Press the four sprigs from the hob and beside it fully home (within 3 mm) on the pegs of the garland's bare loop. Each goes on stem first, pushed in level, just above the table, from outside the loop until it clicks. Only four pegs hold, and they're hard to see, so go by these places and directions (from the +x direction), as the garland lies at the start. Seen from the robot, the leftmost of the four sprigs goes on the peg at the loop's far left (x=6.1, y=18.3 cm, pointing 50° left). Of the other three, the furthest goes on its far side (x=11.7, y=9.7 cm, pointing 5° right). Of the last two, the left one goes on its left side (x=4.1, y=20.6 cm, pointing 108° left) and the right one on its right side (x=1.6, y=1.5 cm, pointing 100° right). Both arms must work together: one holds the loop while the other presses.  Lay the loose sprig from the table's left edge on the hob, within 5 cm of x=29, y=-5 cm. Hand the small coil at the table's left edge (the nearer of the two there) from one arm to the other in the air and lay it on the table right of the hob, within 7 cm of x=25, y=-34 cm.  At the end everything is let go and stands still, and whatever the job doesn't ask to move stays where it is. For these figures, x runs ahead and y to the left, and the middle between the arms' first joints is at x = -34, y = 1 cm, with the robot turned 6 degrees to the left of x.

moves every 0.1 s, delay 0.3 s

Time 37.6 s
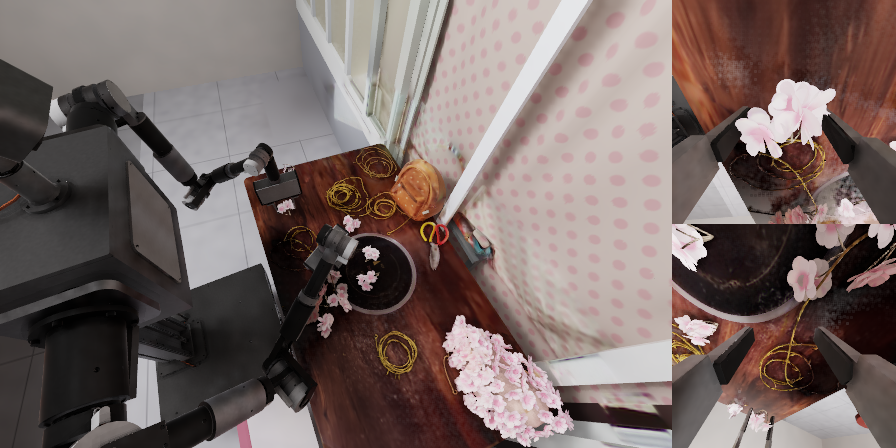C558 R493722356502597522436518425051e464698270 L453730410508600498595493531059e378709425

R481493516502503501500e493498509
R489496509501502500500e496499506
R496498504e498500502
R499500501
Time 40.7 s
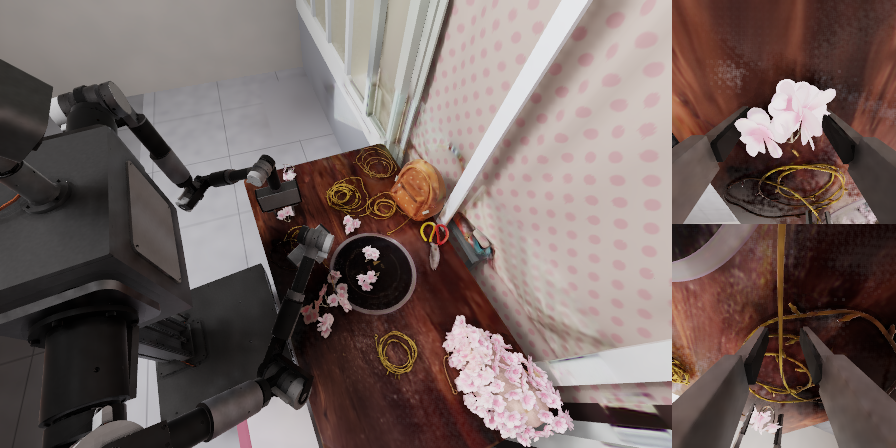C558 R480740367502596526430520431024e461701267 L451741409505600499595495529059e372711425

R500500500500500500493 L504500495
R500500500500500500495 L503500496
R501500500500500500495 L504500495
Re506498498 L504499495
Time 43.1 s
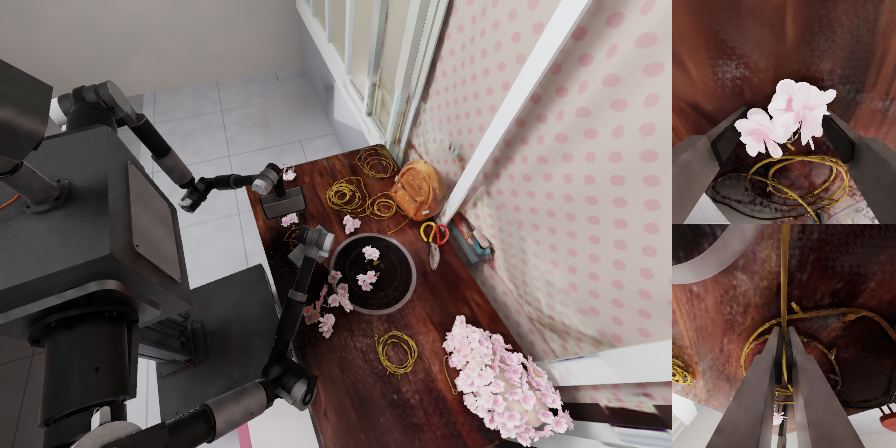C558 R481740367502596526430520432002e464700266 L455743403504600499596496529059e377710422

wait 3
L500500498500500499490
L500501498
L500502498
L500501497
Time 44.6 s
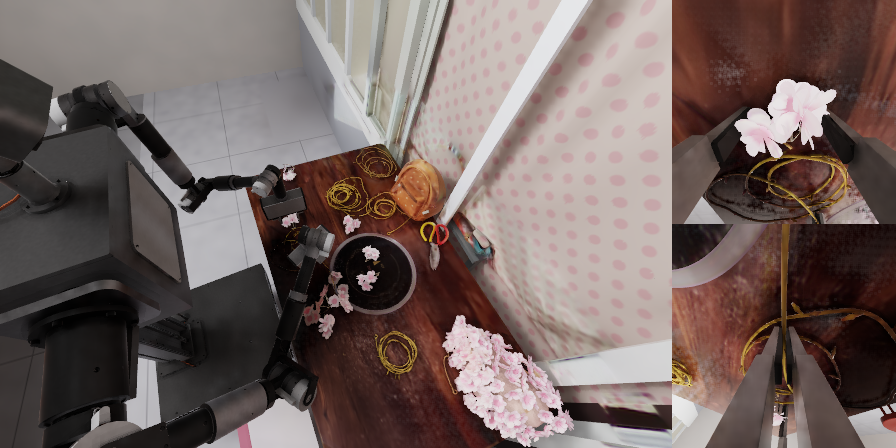C558 R481740367502597526430520432002e464700266 L456742403505600501595495530058e377710422

L500502497
L500501497
L500501497
L500501497
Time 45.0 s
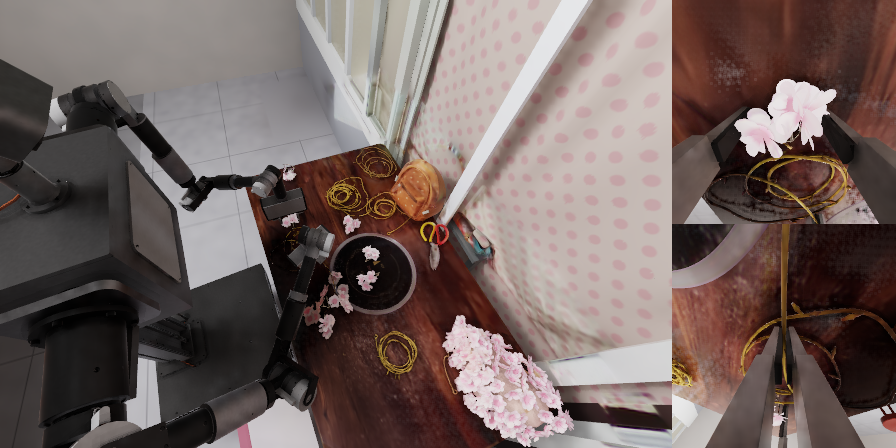C558 R481740367503597526430520432002e464700266 L456742402505600501595495530058e377709423

L500501497
L500501498
L500501497
L500501497
L500501497
L500501497
L500501498
L500501498
L500501497
L500501497
L500501497499500500518
L500501498499499500518
L500500500500500500506
L500500500500500500500
L499502497
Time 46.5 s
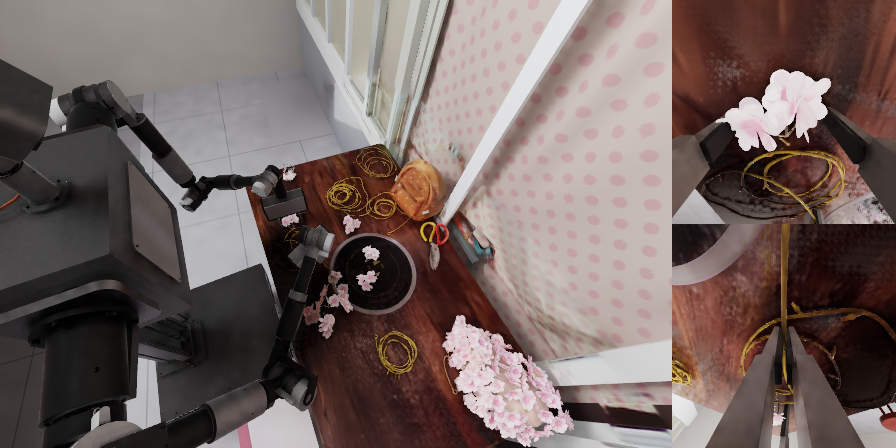C558 R481740367502596526430520431002e464700266 L457742401506600500595494530072e378709423

L499501499
hold
L499496500
L499490500
L500488501
L500488501
L500488501
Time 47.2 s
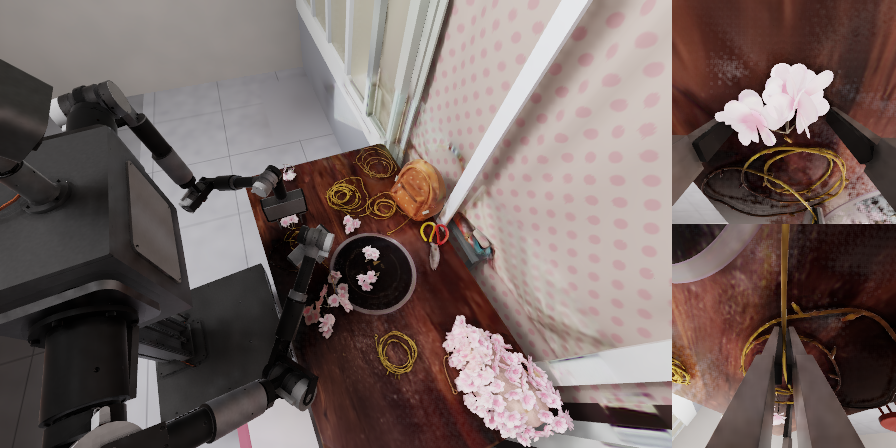C558 R481740367502596526430520431002e464700266 L456742401505600499595495531075e378709422

L500487501
L500487501e507497506
L500488500e508496507
L500488501500500500504
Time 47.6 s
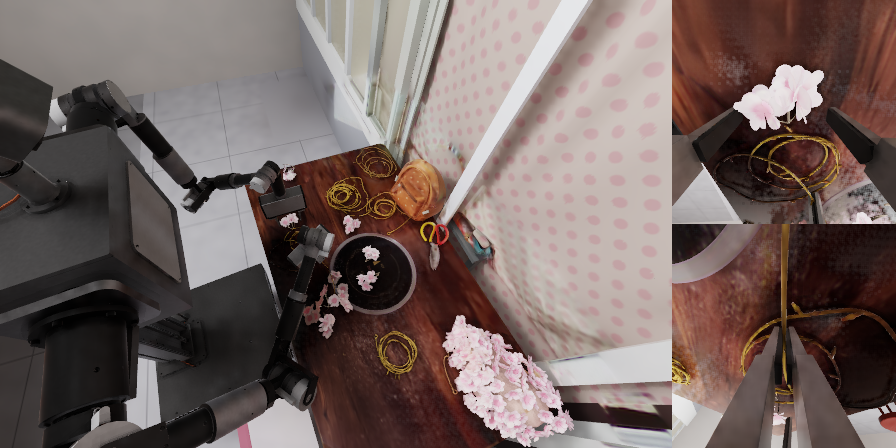C558 R481740367502596526430520431002e464700266 L456737401505600499595496530075e380709422

L500487500
L500487500
L501487500
L501493500
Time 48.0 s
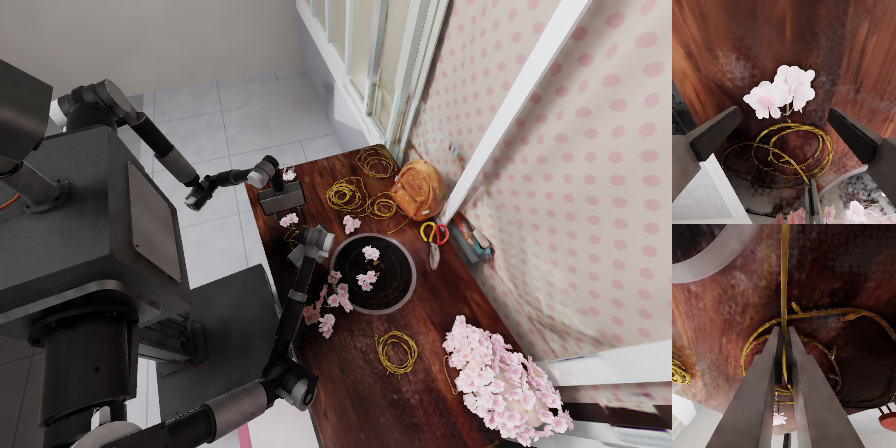C558 R481740367502596526430520431002e464700266 L456732401505600499595496531078e383707423

hold
hold
hold
L502501501501502500500e501499501
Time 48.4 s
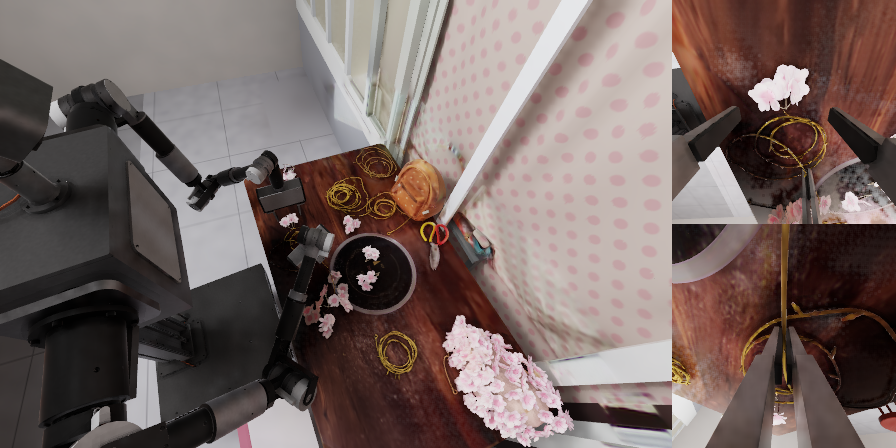C558 R481740367502596526430520431002e464700266 L456728401505600499595496531079e385706422

L509502501501504500500e506497500
L519502501501508500500e513494500
L529503501501511500500e520490499
L537503502502514500500e526487499
L542503502502517501500e530483498
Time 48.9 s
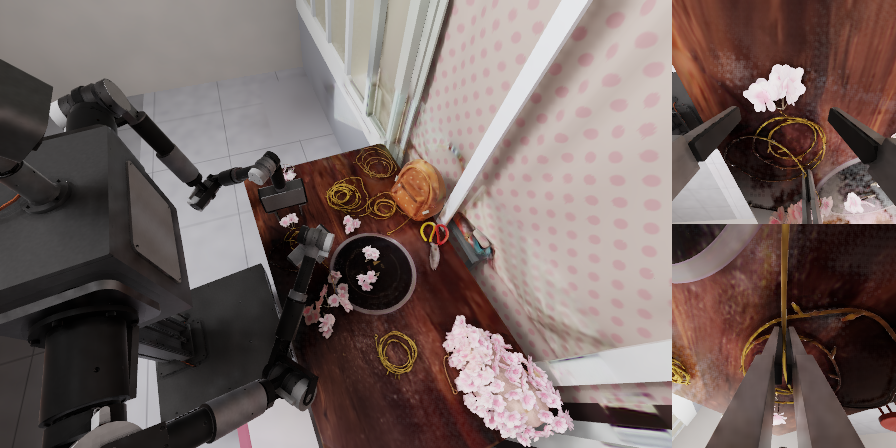C558 R481740367502596526430520431002e464700266 L459728401505600499596496526079e387705422

L545502502502519501500e533480498
L548501503502520501500e534477498
L548501503502521501500e535474497
L547500503501521501500e534472496
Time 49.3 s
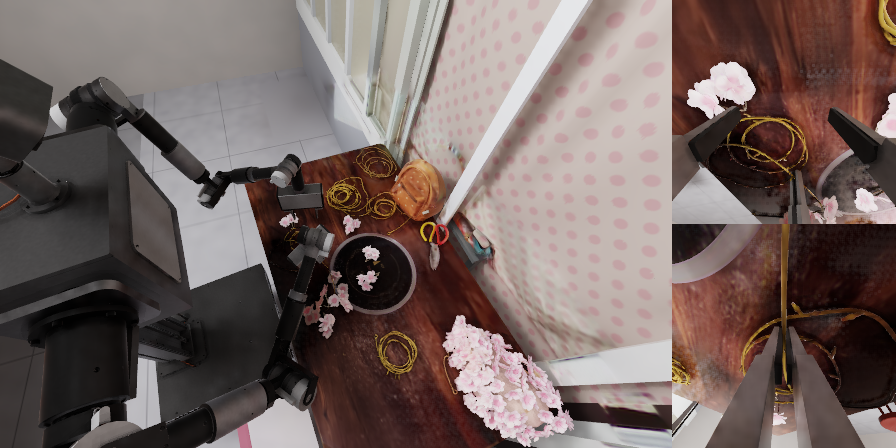C558 R481740367502596526430520431002e464700266 L475730401504600501600496503079e398699421

L545499502500521501500e534471495
L542497501500521501500e532469495
L538496501500521502500e530469495
L533496500500520502500e527470494
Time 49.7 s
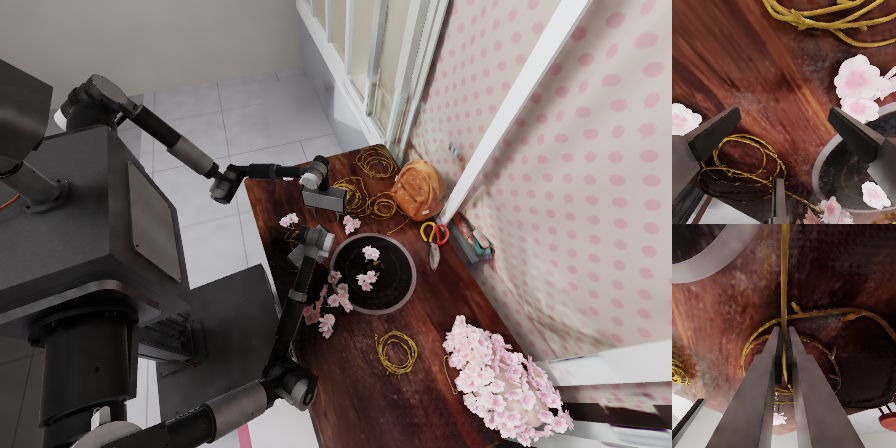C558 R481740367502596526430520431002e464700266 L495731402503600502596498471079e412689420

L528496499500517501500e522473494
L522496499499515500500e517477495
L517496499499513500500e514481496
L512498499500509501500e511484497
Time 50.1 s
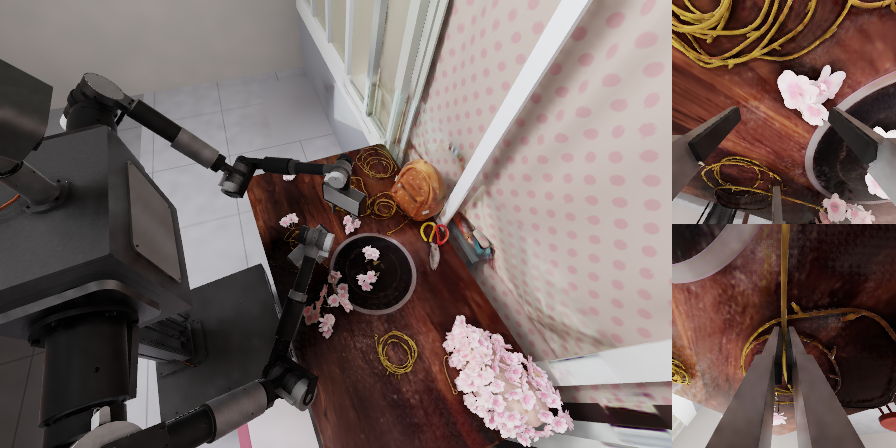C558 R481740367502596526430520431002e464700266 L510731402501600501582500443079e424677418

L507498500500505501500e507490498
L503498500e502497499
hold
hold
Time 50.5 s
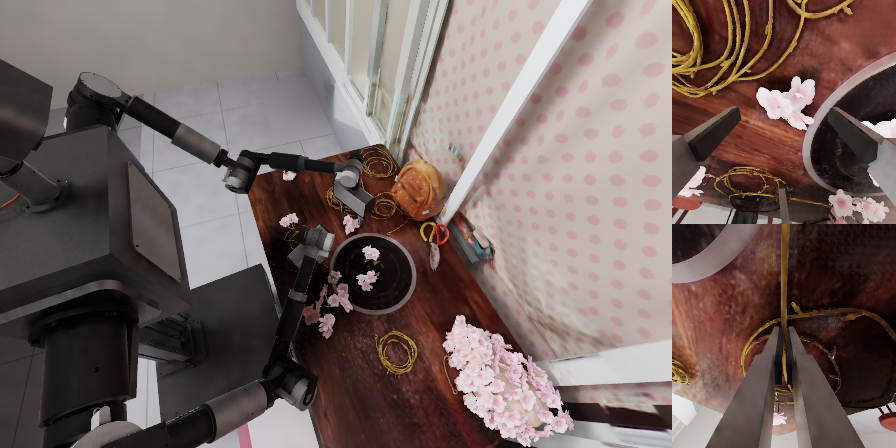C558 R481740367502596526430520431002e464700266 L516730402500600500571500430079e429669416

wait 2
L498506500500501499500
L496511501500502499500
L496514501e497503513
L497514501e500499516
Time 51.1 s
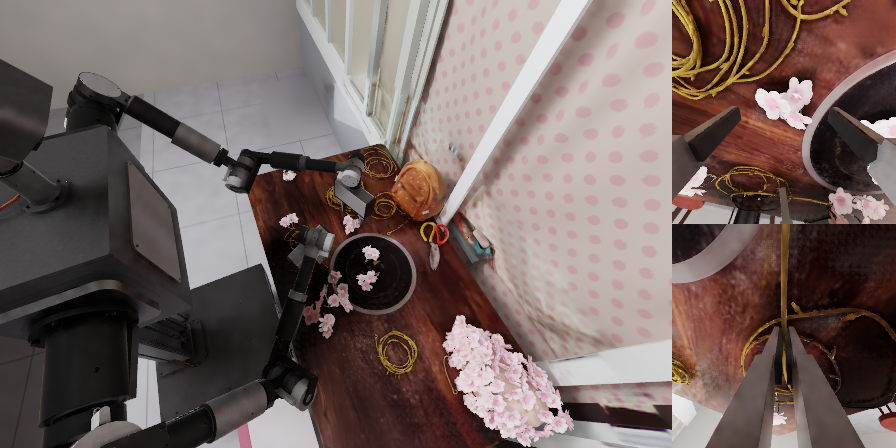C558 R481740367502596526430520431002e464700266 L517729401501600500571499429079e430669416

L498514504
L499513503
L499513501
L500513500e502495509
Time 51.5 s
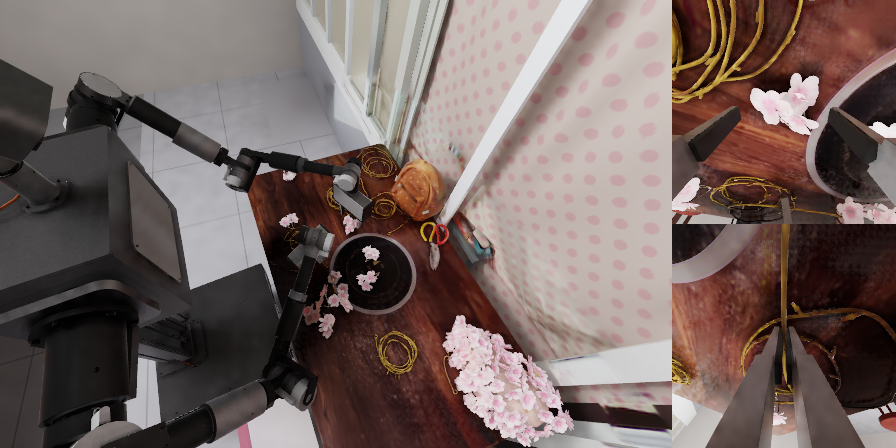C558 R481740367502596526430520431002e464700266 L516735401501600499569499428079e428671420

L500511500e503493512
L499510503
L500504501501500501492
L499501500500500501492
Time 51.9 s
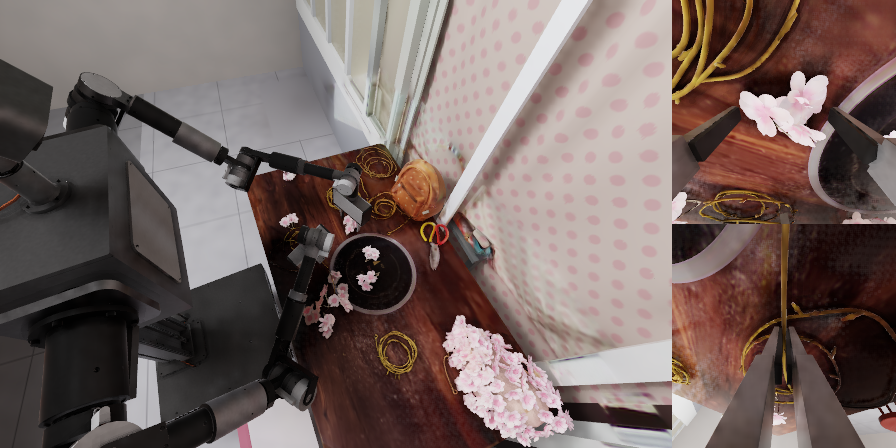C558 R481740367502596526430520431002e464700266 L515741401501600499569499428079e428671421

L500499500500500500483
L500500500500500500483
L500500500500500500483
L500501500500500500483
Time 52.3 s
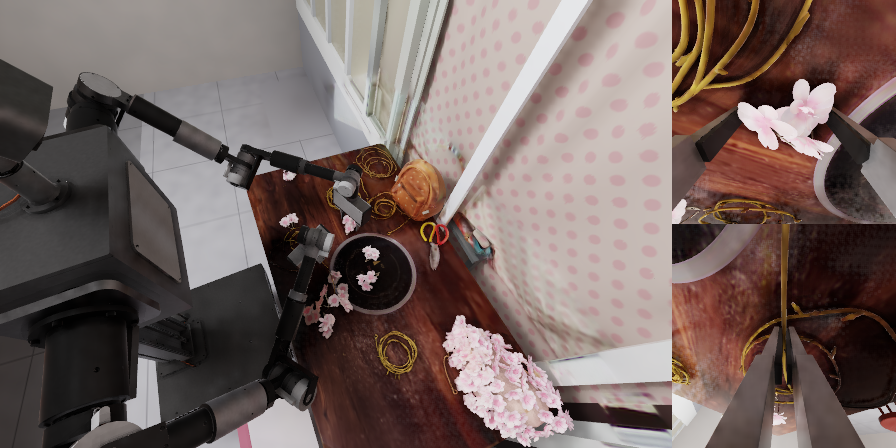C558 R481740367502596526430520431002e464700266 L515742402500600500569500428068e429670423

L500500500500500500483
L500499500500500500492
L500501500500500500492
L500496500500500500492
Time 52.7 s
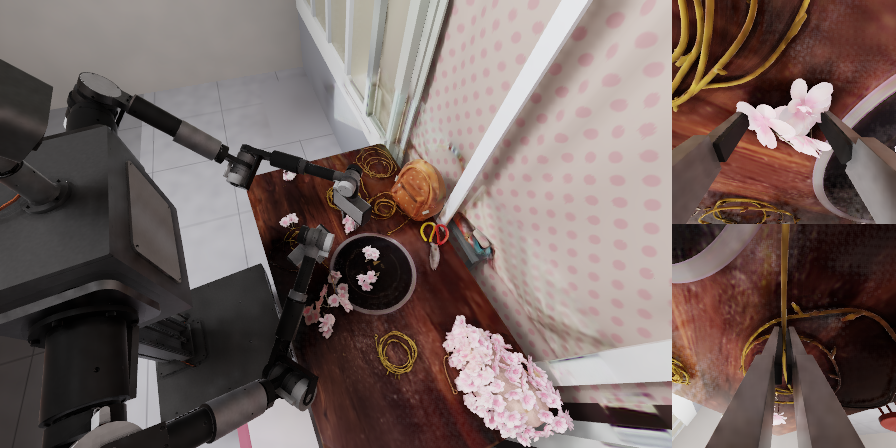C558 R481740367502596526430520431002e464700266 L515742402500600500569500428057e429670423

L500490500
L500488500e503493511
L500488500e503491513
L501488503
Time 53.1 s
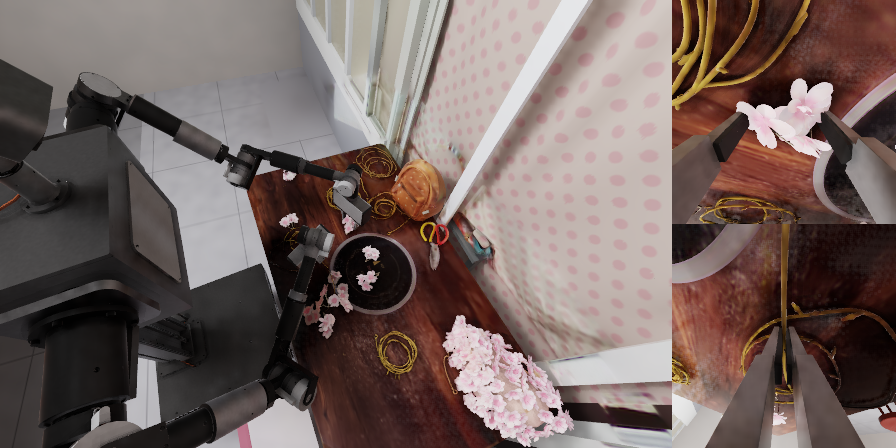C558 R481740367502596526430520431002e464700266 L515741402500600500569500428057e429669423

L501488501
L501488501
L500488500
L500488500e503491511
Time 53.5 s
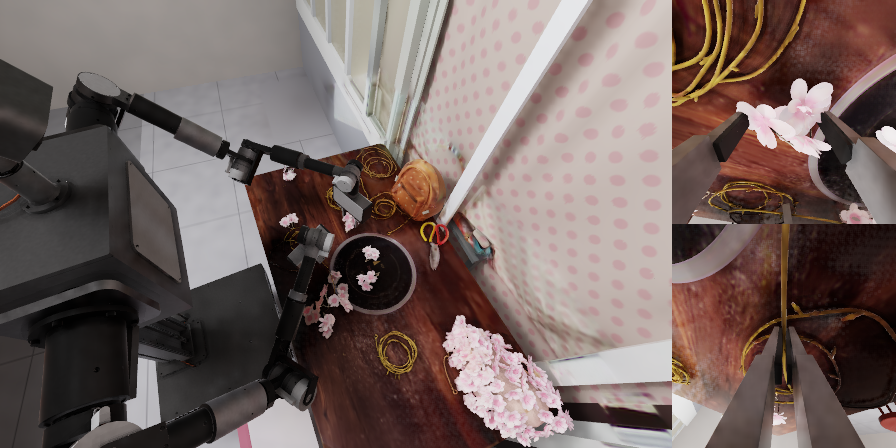C558 R481740367502596526430520431002e464700266 L515736401500600500569500428057e430667426

L500488500e504489513
L501493503
L501498501
hold
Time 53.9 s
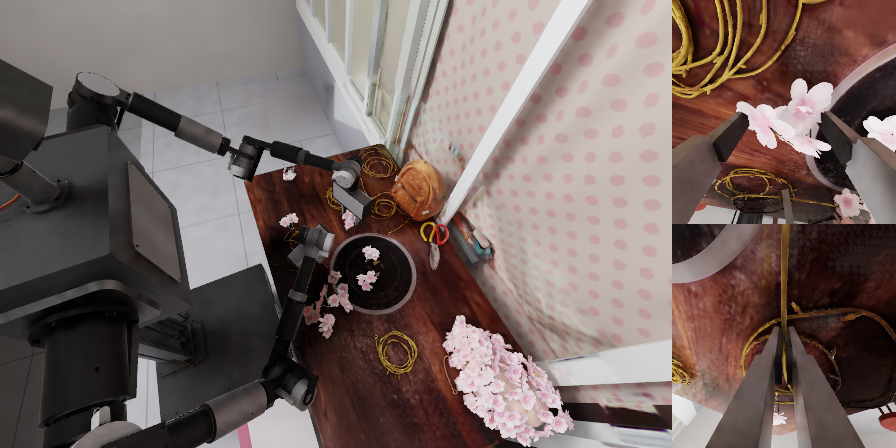C558 R481740367502596526430520431002e464700266 L515731401500600499569499428057e431665428

hold
L497501499e498504500
L489502496500503500490e492513499
L480502494499506500490e486524498
L471505494499507501490e478534496
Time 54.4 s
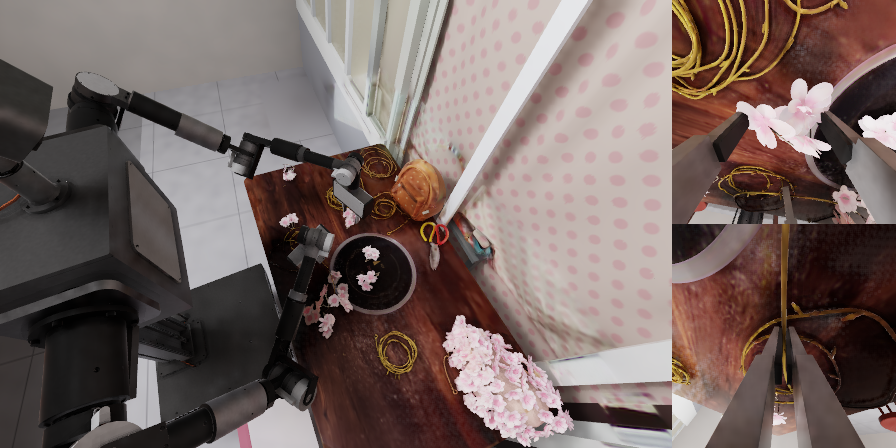C558 R481740367502596526430520431002e464700266 L515729401501600500569499428057e431664430

L464504497499506501490e472539494
L457502502499505501490e466543493
L453502510e462543492
L451501515e459541491
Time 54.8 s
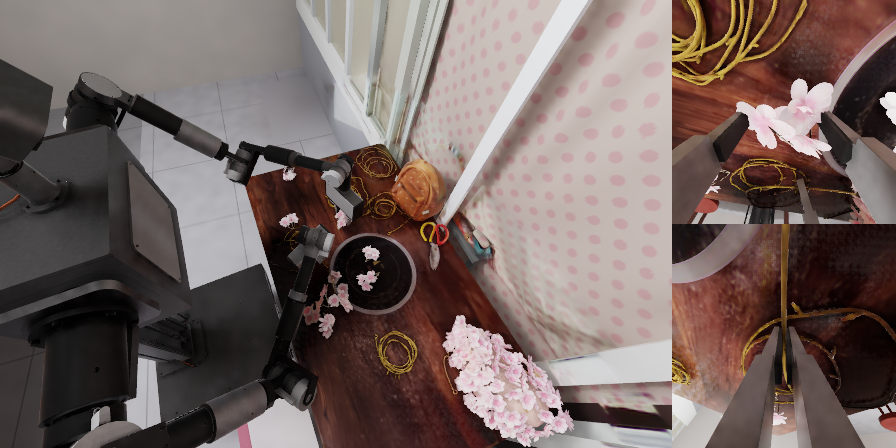C558 R481740367502596526430520431002e464700266 L506730400500600500563500422057e424674429

L451501518e460536491
L455501518499498501490e464529492
L464501516500497501490e472521493
L478501510e483512495
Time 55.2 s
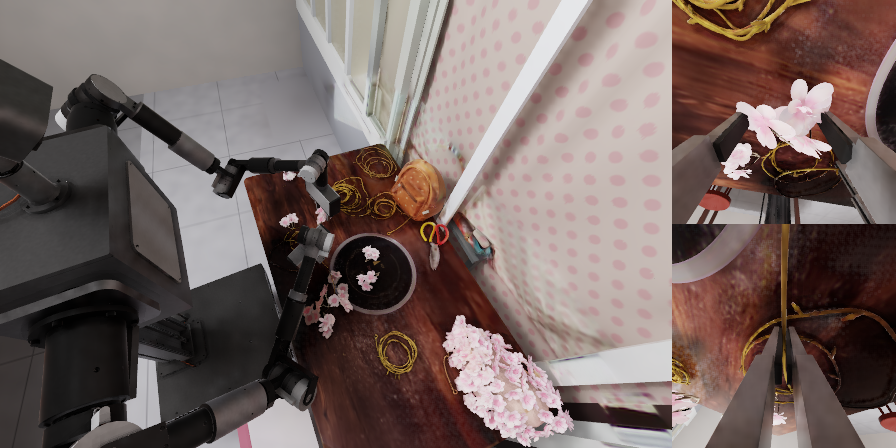C558 R481740367502596526430520431002e464700266 L487729405499600500560500420057e409690426

L491501503e493505498
L498500500
hold
hold
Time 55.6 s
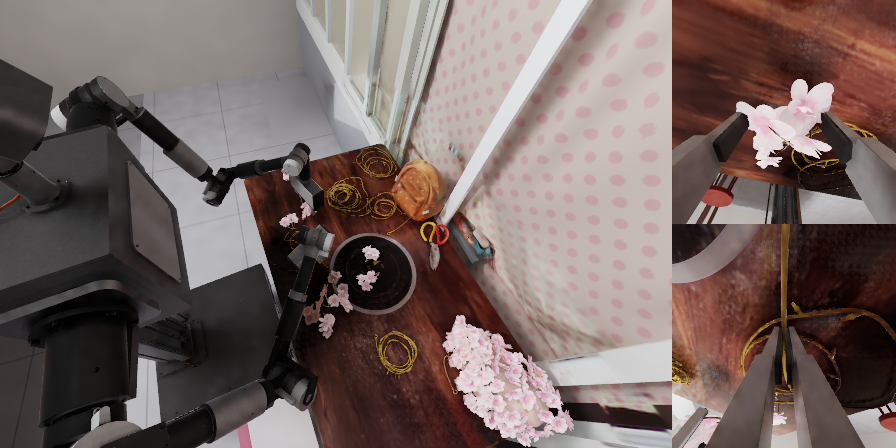C558 R481740367502596526430520431002e464700266 L474729411499600499562500422057e399698423

hold
L499506500
L499511500499499499490
L498514500
L497514500e492503512
L497514500e493502514
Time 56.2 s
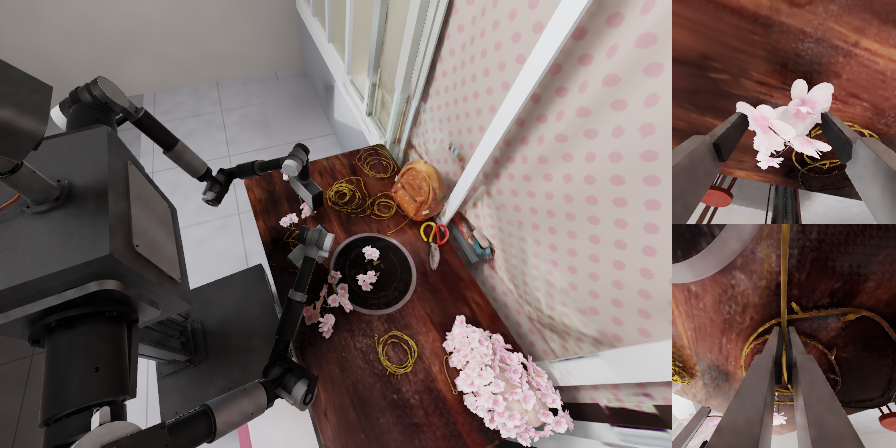C558 R481740367502596526430520431002e464700266 L474731411499600499562500422057e398699424

L498513501
L499513500
L499513500
L500508500
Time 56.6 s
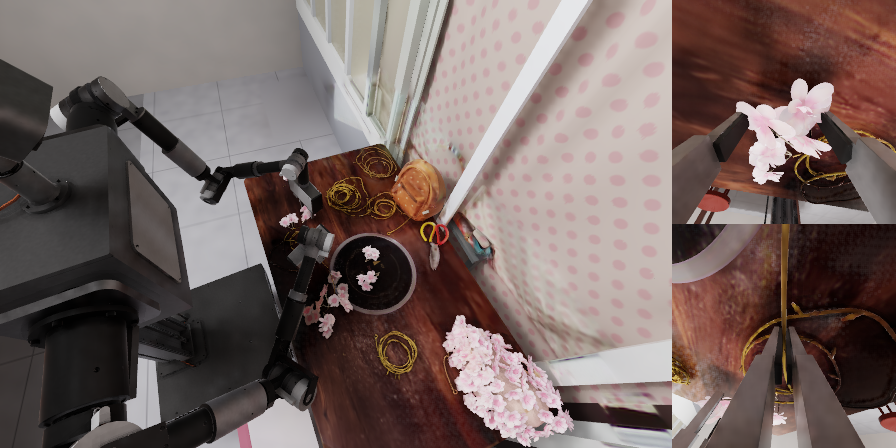C558 R481740367502596526430520431002e464700266 L473736411500600498563499422057e395701427

L499507499e498500508
L499508498e496500509
L499506499
L498501496
